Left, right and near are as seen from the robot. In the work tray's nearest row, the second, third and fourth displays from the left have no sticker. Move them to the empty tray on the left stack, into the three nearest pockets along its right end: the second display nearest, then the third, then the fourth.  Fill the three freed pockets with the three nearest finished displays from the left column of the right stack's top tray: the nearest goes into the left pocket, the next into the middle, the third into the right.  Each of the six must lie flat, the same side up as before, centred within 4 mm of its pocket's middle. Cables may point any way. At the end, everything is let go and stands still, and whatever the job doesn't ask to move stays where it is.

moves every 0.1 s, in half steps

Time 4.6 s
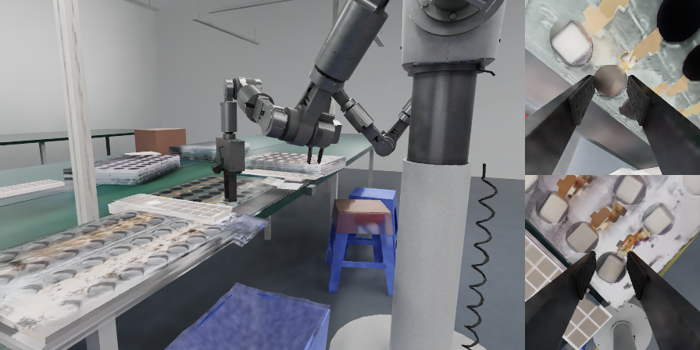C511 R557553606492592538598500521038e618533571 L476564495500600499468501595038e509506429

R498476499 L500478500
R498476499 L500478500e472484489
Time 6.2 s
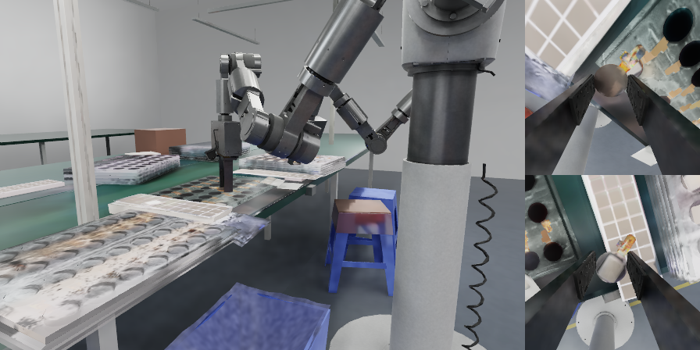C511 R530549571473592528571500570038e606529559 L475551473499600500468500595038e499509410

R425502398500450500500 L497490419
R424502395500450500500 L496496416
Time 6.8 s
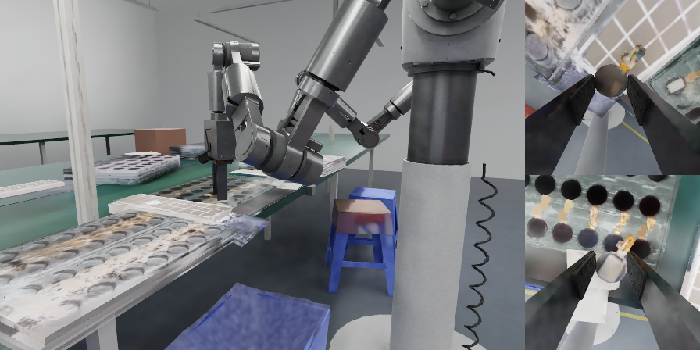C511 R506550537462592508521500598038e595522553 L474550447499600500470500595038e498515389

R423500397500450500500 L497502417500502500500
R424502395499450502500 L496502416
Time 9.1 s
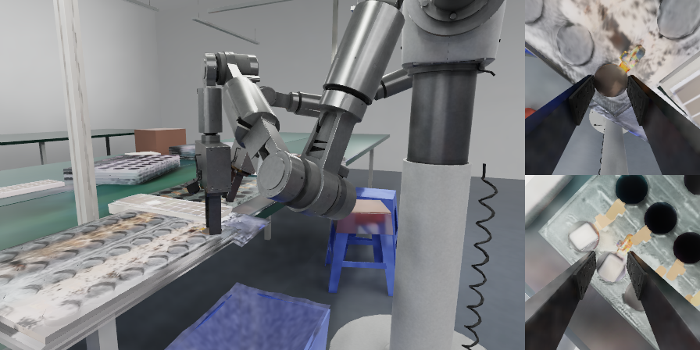C511 R474564494463592488469500595038e573498538 L473561418500600500471500596038e507523363

hold
hold
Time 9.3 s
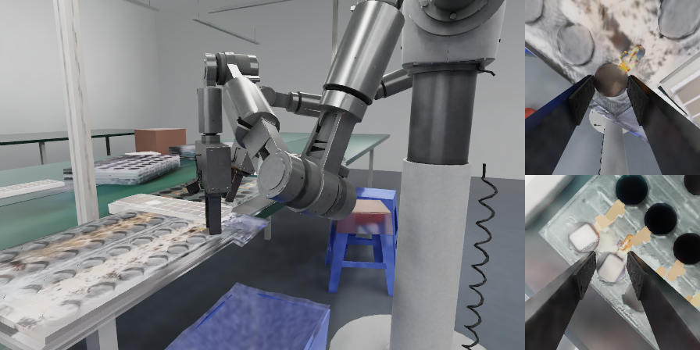C511 R474564494463592488469500595038e573498538 L473561418500600500471500596038e507523363

hold
hold
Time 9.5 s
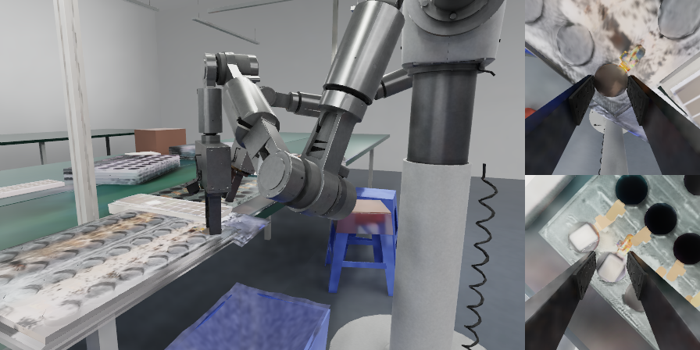C511 R474564494463592488469500595038e573498538 L473561418500600500471500596038e507523363

R500500500500500500514 L500500500500500500514
R499500502500500500508 L500500500500500500508
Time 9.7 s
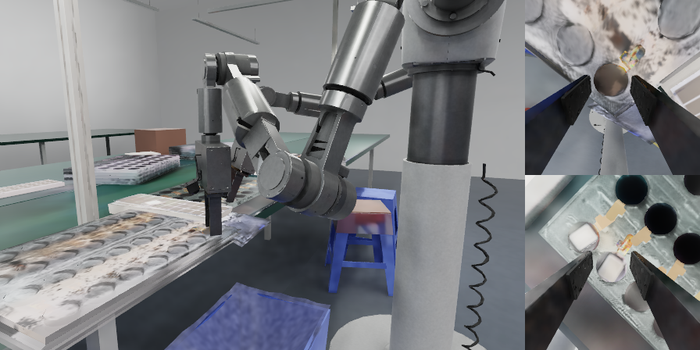C511 R474564494463592488469500595047e573498538 L473561418500600500471500596048e507523363

hold
hold
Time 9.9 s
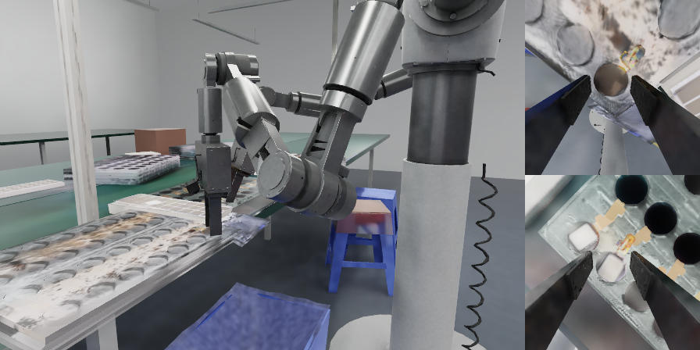C511 R474564494463592488469500595046e573498538 L473561418500600500471500596047e507523363

hold
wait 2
R503482503 L500492500
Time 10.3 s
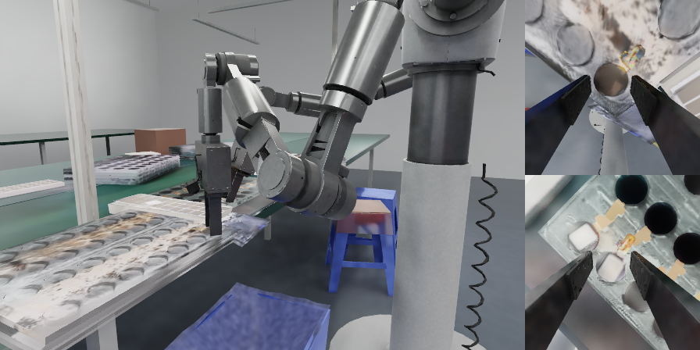C511 R474563494463592488469500595046e573498539 L473561418500600500471500596047e507523363

R504466506 L500482500
R524460540500512500500 L501466513
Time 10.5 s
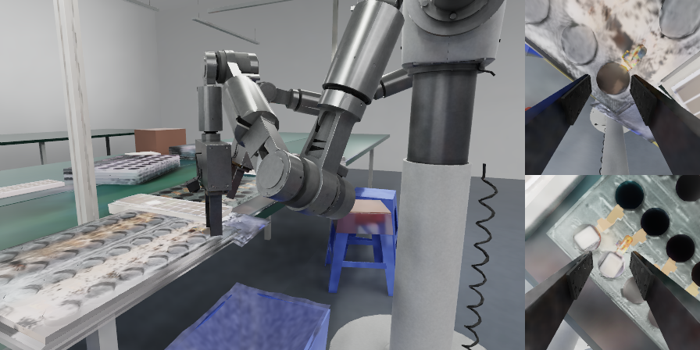C511 R475559495463592488470500595046e573499541 L474559418500600499471501596047e506522364

R544456577500524500500 L502452527
R557460599500528500500 L505460556
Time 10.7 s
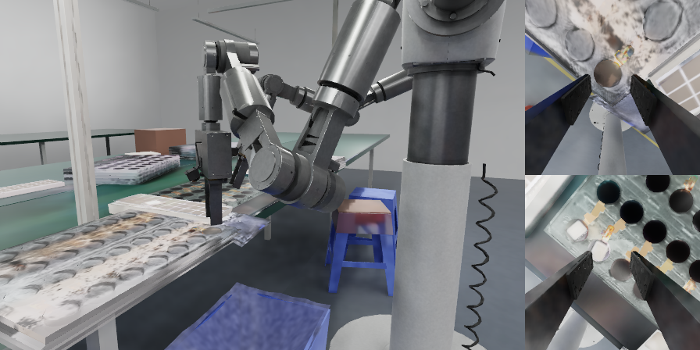C511 R481554504462592491480501598046e576503547 L474554421500600499471501596047e504521369

R564464608500530500500 L507470583
R566480614500540500500 L510482593
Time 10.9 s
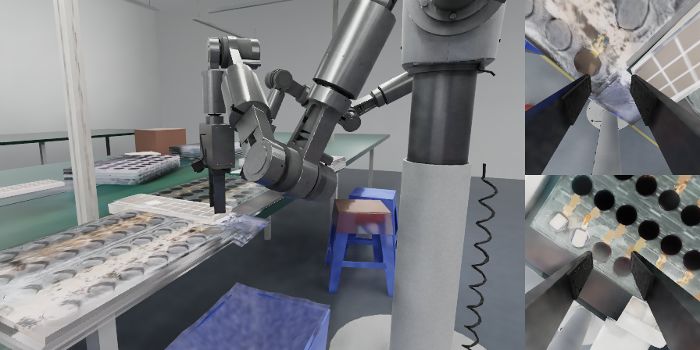C511 R487550516461592496493501600046e580508554 L475552431500600499471501596047e502520378

R567490616500548500500 L510492597
R567496616501550498500 L508498596502498501500
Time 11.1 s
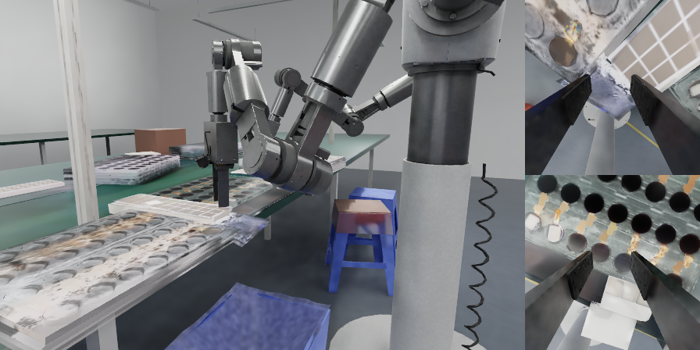C511 R494549528461592503511501599046e584513559 L476551441500600499470501596047e502519387

R569496617501550498500 L510498597
R568494614502550501500 L511498595
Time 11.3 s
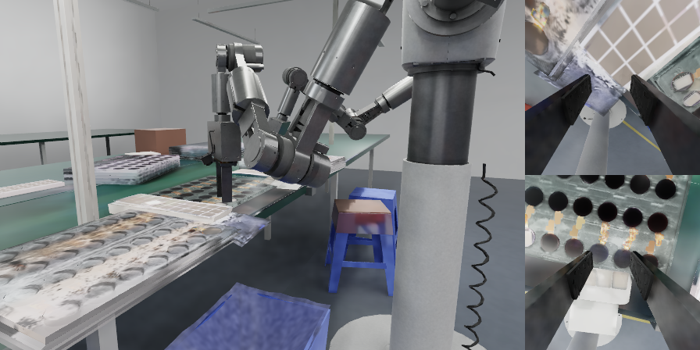C511 R501548540463592511530501595046e589516563 L477551451500600500470500595047e502517395

R568496612502550501500 L510498597e513484585
R568496612501548498500 L511498595e513482583
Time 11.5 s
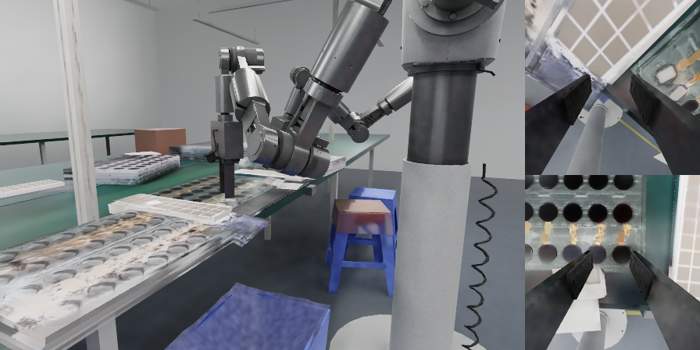C511 R509548552465592518548500588046e593519567 L478551461500600500470500595047e503515403

R569496615500550500500 L511498600500498500500
R568496612500550500500 L511500595
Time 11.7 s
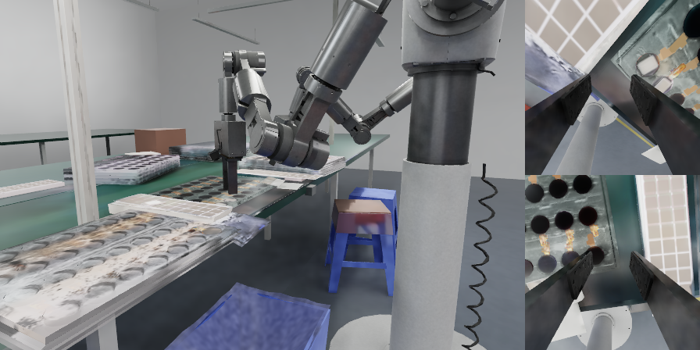C511 R516547565469592524564501577046e596521571 L479552471500600499469501595047e504512412

R569496615500550500500 L510500597
R568494612500550500500 L509506594
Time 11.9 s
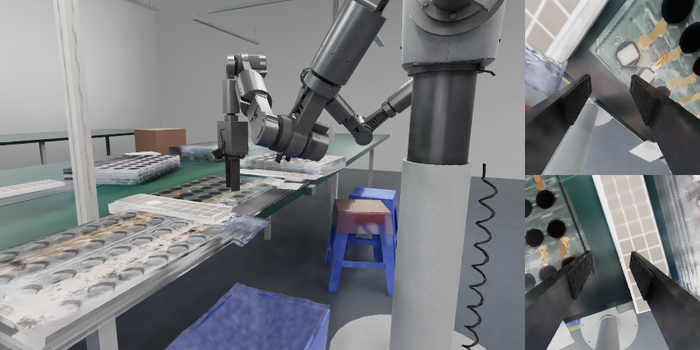C511 R523547577475592530577501564046e599522574 L480552482500600499469501595047e505509419

R569494615501550498500 L511512595
R569496615500552500500 L511518593e498456553
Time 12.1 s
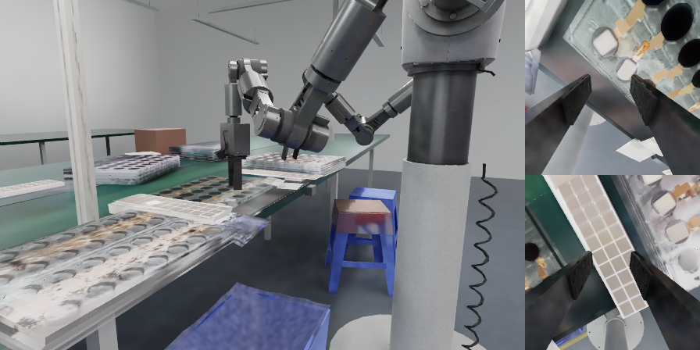C511 R530546589481592534588501548046e602522578 L481554492500600499469501595047e505505426

R570496613500554500500e523504529 L510522591e493450549
R563500604500538500500e530506532 L505518571
